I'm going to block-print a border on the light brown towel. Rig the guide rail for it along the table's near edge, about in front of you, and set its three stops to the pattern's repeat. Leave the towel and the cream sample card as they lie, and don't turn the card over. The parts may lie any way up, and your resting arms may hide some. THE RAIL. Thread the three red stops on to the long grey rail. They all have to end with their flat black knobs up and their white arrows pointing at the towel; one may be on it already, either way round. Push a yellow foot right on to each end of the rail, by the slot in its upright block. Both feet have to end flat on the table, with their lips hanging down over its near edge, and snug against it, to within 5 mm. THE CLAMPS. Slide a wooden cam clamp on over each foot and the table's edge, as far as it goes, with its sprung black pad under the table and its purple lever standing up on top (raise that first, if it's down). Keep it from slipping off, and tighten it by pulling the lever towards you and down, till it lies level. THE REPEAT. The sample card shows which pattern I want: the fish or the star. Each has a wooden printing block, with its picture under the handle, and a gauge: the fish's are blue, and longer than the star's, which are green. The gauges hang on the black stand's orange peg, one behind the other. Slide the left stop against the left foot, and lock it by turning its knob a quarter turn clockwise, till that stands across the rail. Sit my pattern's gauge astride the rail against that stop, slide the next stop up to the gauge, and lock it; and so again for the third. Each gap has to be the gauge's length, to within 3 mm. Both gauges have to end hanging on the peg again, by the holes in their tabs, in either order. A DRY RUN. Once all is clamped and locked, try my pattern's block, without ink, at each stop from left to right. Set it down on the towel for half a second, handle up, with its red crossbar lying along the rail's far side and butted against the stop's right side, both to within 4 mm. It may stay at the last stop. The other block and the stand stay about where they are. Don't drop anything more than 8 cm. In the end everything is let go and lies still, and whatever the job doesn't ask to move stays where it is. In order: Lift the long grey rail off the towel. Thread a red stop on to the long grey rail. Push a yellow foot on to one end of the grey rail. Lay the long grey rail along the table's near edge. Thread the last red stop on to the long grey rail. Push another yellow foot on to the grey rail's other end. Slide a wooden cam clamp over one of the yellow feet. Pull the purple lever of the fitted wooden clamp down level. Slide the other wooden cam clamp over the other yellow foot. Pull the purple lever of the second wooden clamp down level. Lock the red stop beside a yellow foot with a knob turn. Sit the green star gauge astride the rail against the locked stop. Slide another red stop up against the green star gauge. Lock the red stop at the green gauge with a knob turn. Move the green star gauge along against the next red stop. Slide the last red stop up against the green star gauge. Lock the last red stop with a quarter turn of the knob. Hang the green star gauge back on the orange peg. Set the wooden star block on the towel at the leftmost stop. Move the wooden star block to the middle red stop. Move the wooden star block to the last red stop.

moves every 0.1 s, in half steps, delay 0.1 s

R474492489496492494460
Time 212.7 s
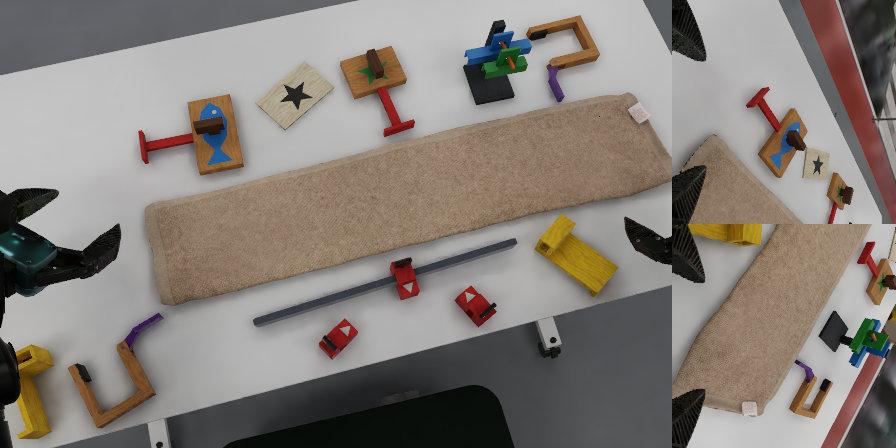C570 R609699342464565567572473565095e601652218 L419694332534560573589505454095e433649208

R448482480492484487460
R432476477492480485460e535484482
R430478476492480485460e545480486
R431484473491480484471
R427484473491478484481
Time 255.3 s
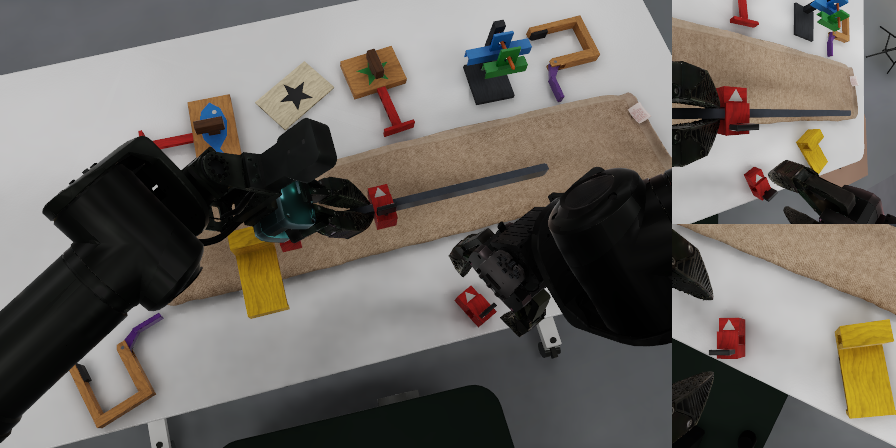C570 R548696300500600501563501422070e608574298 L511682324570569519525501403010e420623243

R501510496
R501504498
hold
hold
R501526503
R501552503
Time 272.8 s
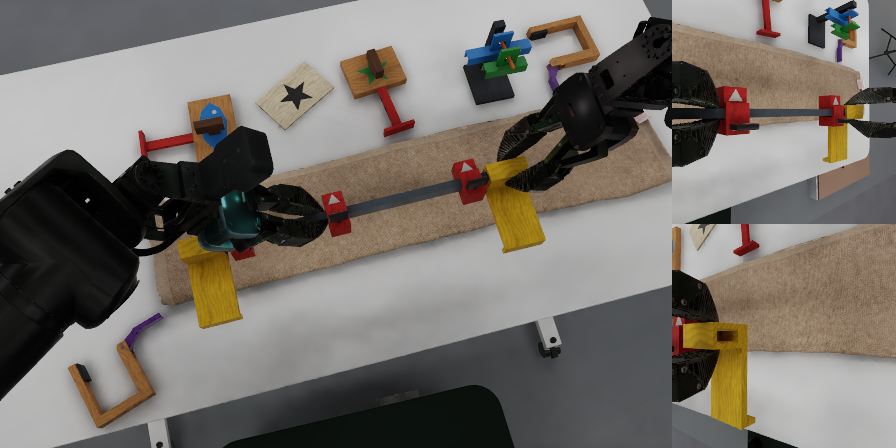C570 R553677336455589490524501403024e629576284 L496680321570569519525501403010e411619236

R497500497
R497500497
R497500497
R497500497
R496500499
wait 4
R498500499500500500517
R498500499500500500517
R498500499500500500515
R504502501500500500507
R504502501
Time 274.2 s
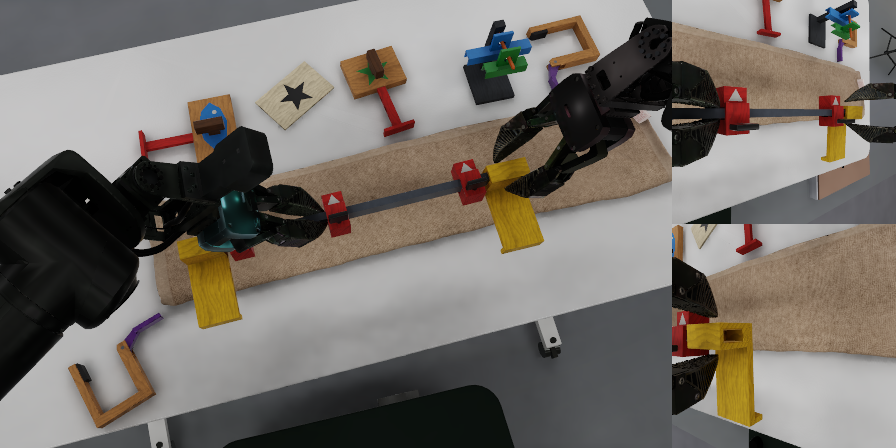C570 R552676335455589489524500403039e629576284 L496680320570569519525501403010e411619236

R504502501
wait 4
R519476506500504500500 L499514485
R533452513500506500500 L500528468
R530452518502506501500 L496530467
R524482529504518501500 L496534461
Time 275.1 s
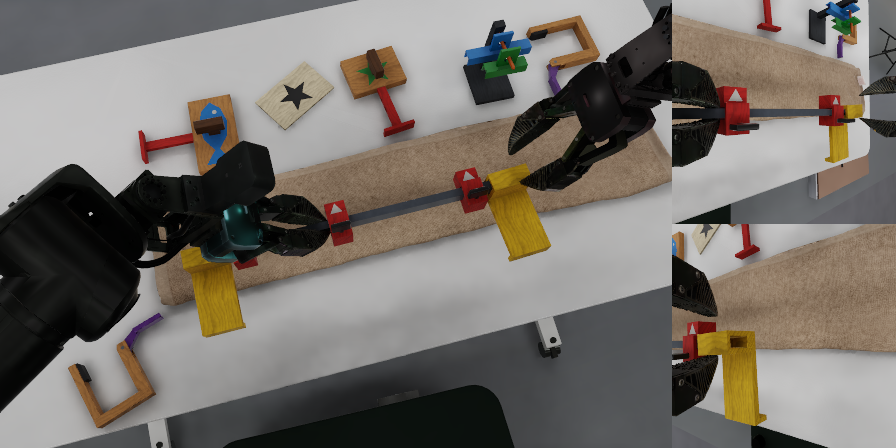C570 R556672336455589490522500402039e631576282 L497683317570569519525501403010e410620233

R525506538502532501500 L498536457499500502490
R528520541500538500487 L498544449
R526524542499538502487 L498544449499498504490
R528526543499538502489 L498544449
R528526543500538500495 L499544447
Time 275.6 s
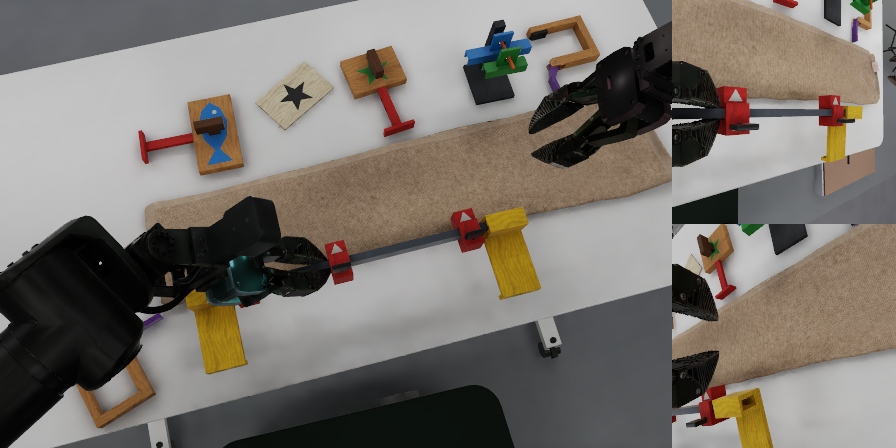C570 R563674347453588504493501400029e633576280 L497691306569569519526501403010e408622226

R526526541500536500500 L499546447
R525528540499536502500 L499546447
R526528542499538502500 L497528465
R526528542500538500500 L496512486
R526526542502536501500e494522506
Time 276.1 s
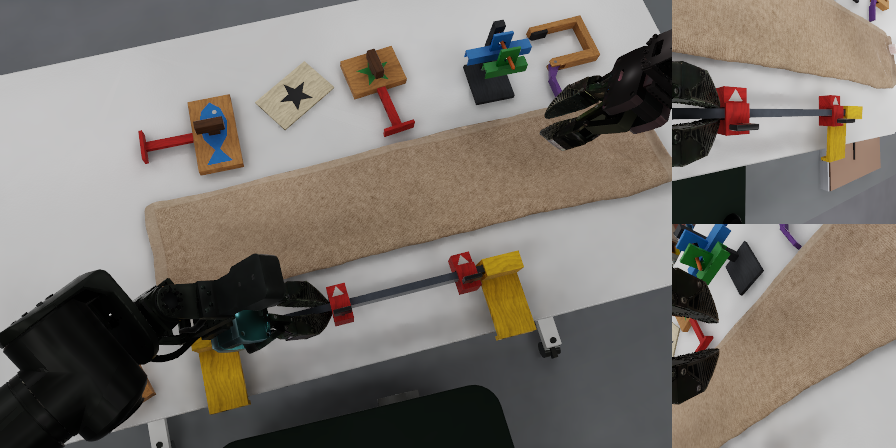C570 R569680357456588518463501407026e632579281 L498700296569570519526501403010e407623220

R525526540500536500500e494524506 L497500503
R526528541499538502500 L495500503
R524528542499536502500 L495500503
R524528542499536502500
R524528542500536500500
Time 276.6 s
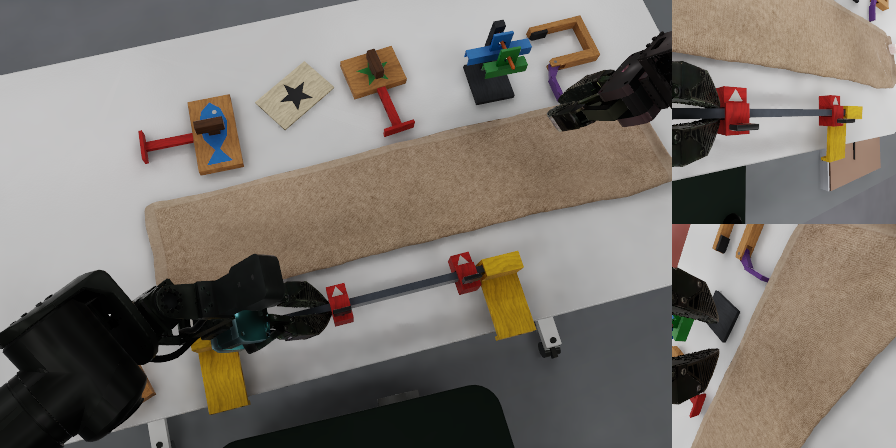C570 R577688369465588533432501427026e629584283 L497700296569570519526501403010e407623219

R526528541500538500500
R526528541499538502500
R523526537501534503500
R518522534502528501500
R513518525500522500500
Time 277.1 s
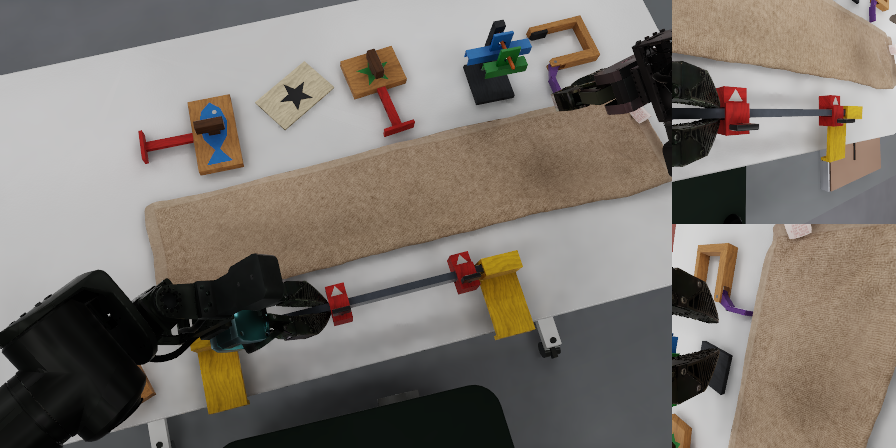C570 R584694379477587543412500452026e625589287 L497700296569570519526501403010e407623219

R505508516500512500500
R504506514500510500500
R506508515499512502500
R504508514501512503500
R506506513502510501500
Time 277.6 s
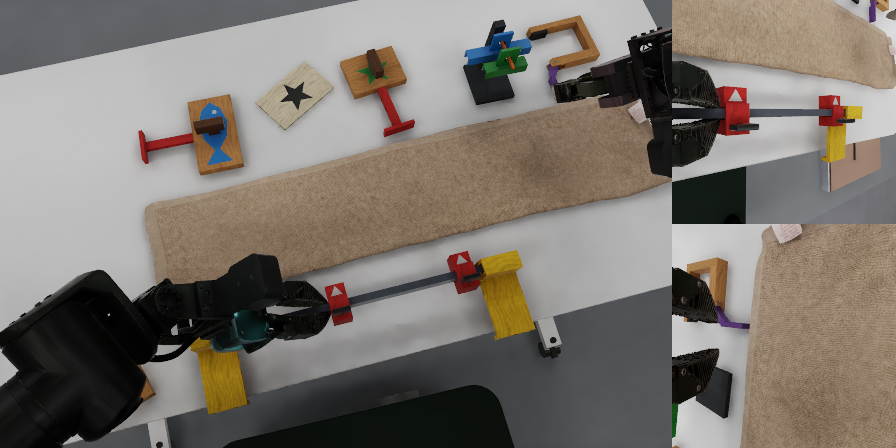C570 R587697384482587546407500464026e621591289 L497700296569570519526501403010e407623219

R505506510500510500500
R504506514500510500500
R502506513500508500500
R501504509
hold
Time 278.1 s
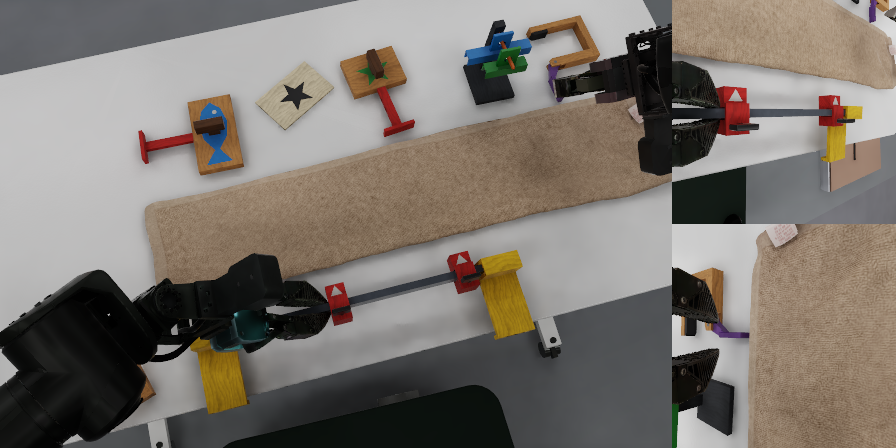C570 R588699386486587547404500471026e619593290 L497700296569570519526501403010e407623219

hold
R496498501
R496498501
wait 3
R496520513502502501500
R492542529
R491554527
R497550522
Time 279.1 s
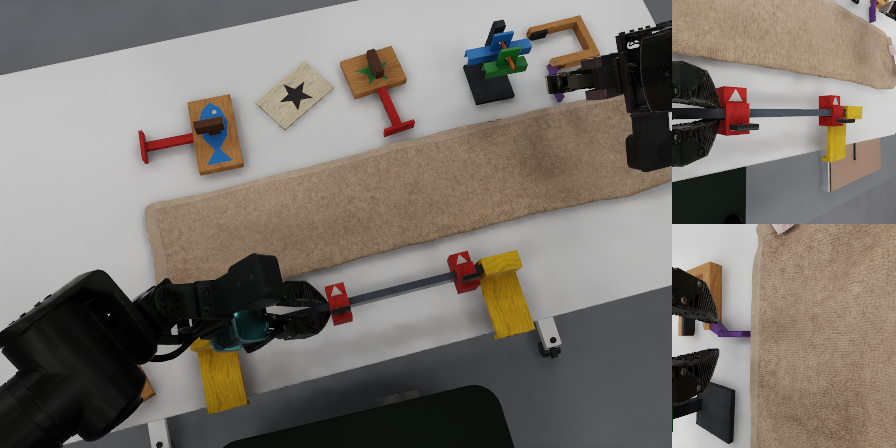C570 R587703391486586548404500472026e614596293 L497700296569570519526501403010e407623219

R503534511
R504520506
R506508502498500499474 L502514501497500501490
R504504499500500500474 L502526501
R505502497500500500482 L503530499
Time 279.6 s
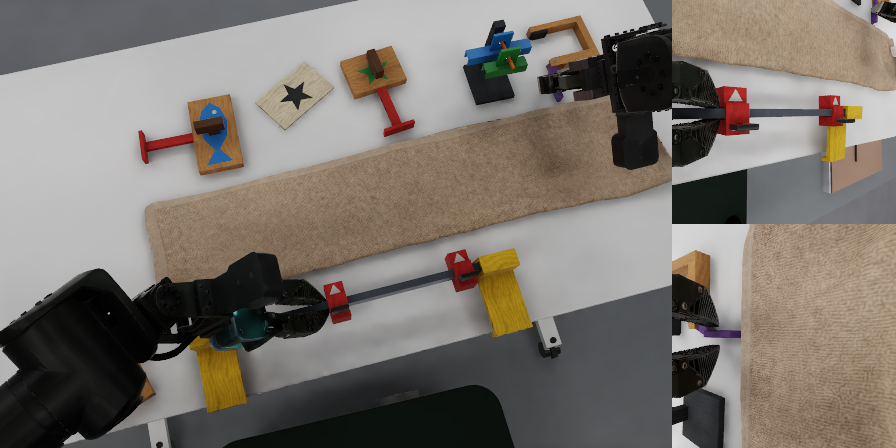C570 R586709394486587548404499472013e607601295 L496702297568571519526501404010e407623220

R506504496498500499494 L506526496
R505502497498500499494 L504520501
R505502497498500499494 L503512505
R503486497 L503508505
R503474499 L503506503
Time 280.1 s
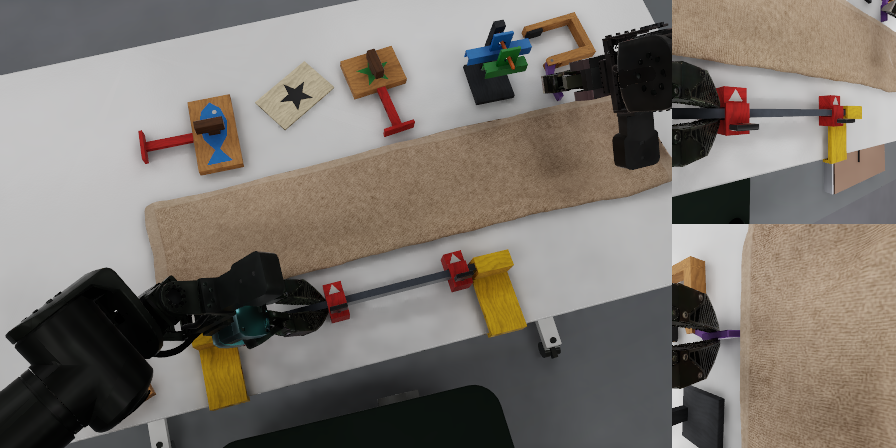C570 R586709393485587547404499472008e607601295 L496706298568571519526500403010e409625221

R501466503 L502504501
R501470504 L502504501
R499476504 L502504501
R499478504 L500504500
R499478504
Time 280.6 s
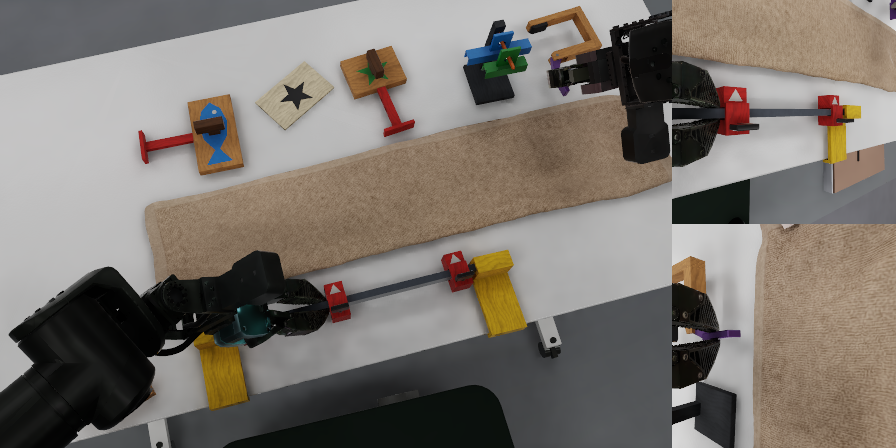C570 R587703393486587547404500472008e610597295 L497707298568571518526500403010e409626221

R501480504 L500504500
R501480504 L500504500
R499484502 L500504500
R499488504 L500504500
R499494504 L500504500
